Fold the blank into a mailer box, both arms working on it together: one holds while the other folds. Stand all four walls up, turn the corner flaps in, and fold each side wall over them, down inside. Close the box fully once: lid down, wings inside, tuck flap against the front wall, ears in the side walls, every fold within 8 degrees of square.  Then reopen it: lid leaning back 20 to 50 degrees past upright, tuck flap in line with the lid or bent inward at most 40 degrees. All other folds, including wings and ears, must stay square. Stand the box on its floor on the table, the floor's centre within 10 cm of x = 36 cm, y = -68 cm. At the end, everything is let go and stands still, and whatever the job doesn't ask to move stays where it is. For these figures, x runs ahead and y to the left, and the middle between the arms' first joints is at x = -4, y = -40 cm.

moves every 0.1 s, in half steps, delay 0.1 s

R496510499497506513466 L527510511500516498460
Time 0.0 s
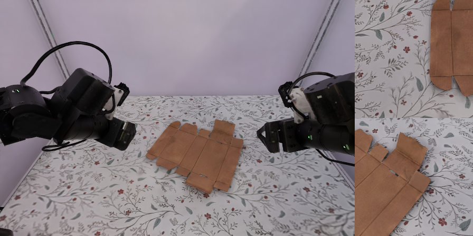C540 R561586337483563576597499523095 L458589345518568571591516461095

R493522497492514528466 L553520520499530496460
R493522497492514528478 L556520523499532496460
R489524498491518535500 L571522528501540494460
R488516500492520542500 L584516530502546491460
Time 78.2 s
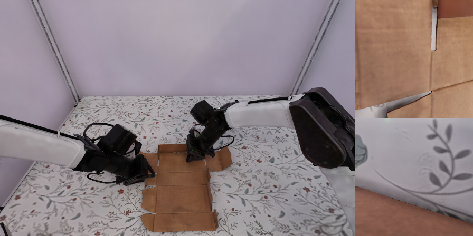C540 R506645358450586496586550502000 L473642339551583524585448502044

R503504495 L495502497
R503504495 L496502499
R503504495 L496502501
R503504495
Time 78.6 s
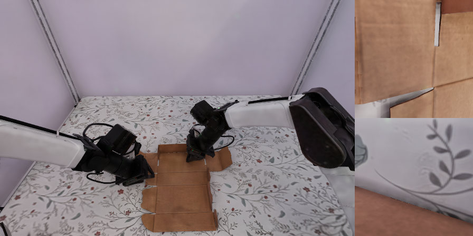C540 R506645358450586496586550502000 L473642339550583523585448503044

R503504495
R503504495
R503504495 L496502503
R503504495
R503504495 L506500501
R503504495 L514500499
R503504495 L520500500
R503504495 L525500501
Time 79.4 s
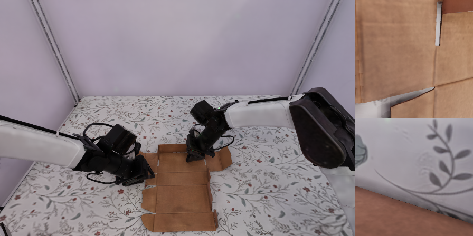C540 R506645358450586496586550502000 L472642339549584524586449503044

R505504495 L529500500
R503504495 L533500501498500498500
R505504495 L531490502498500500500
R503504495 L529480502498500502500
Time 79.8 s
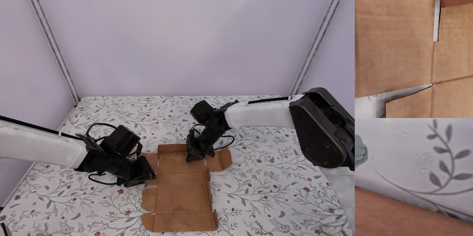C540 R506645358450586496586550502000 L474642338547585523587451504044

R503504495 L521482504501500514490
R503504495 L518486510502500522490
R503504495 L520488516506500529494
R503504495 L520494518506500531500
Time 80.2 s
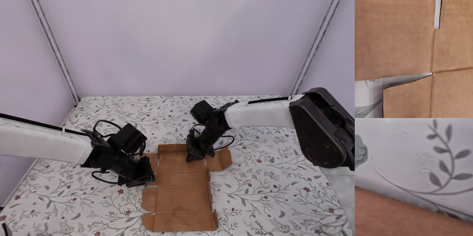C540 R506645358450586496586550502000 L474641336536591520593463505035

R503504495 L520496516507500533490
R503504495 L518496517507500533490
R503504495 L518494517507500533493
R503504495 L524492518506500531500
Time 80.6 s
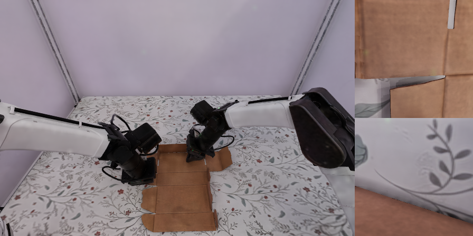C540 R506645358450586496586550502000 L473642336518596519598481504025

R503504495 L528492519506500527500
R503504495 L533492520507500525500
R503504495 L535494521509500516500
R503504495 L539492523511500502500
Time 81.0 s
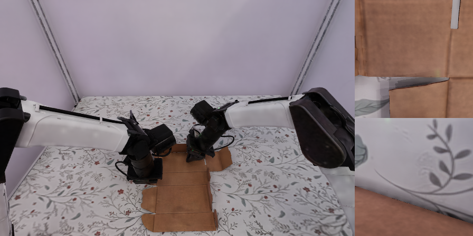C540 R506645358450586496586550502000 L474642336499598518600500503025

R503504495 L546490523510502490500
R503504495 L548490523509500484500
R503504495 L548490523509500484487
R503504495 L546490523509500484487
